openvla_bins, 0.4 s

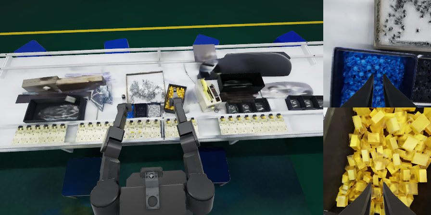R 107 -46 1393, -3 -1 100, 100 -7 3, 17. L -282 11 1402, 1 8 100, 99 -16 0, 15. Camera 1329, 0 -43 -90

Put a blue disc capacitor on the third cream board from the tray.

127 128 134 128 128 128 43 129 130 132 128 128 127 36
